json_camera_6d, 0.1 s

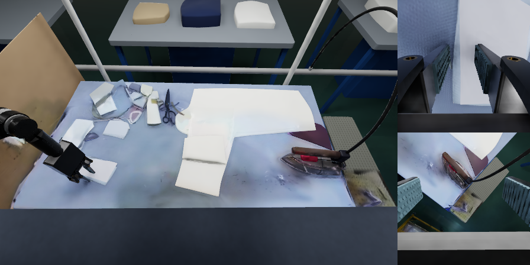R 488 -71 338, 0 25 97, 76 -63 16, 84. L -461 178 791, 1 55 84, 30 -80 52, 29. Base. Head 0 57. Camera 771, -1 -55 -84
{"right": {"position": [0.488, -0.071, 0.338], "rotation": [-0.652, -0.735, 0.187, 0.758, -0.631, 0.164], "gripper": 0.084}, "left": {"position": [-0.461, 0.178, 0.791], "rotation": [-0.955, -0.243, 0.170, 0.296, -0.799, 0.523], "gripper": 0.029}, "base": [0.000, 0.000, 0.000], "head": [0.000, 1.000]}

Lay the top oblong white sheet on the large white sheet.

{"right": {"position": [0.488, -0.071, 0.338], "rotation": [-0.652, -0.735, 0.187, 0.759, -0.631, 0.164], "gripper": 0.084}, "left": {"position": [-0.461, 0.176, 0.791], "rotation": [-0.955, -0.243, 0.170, 0.296, -0.802, 0.519], "gripper": 0.005}, "base": [0.000, 0.000, 0.000], "head": [0.000, 0.997]}
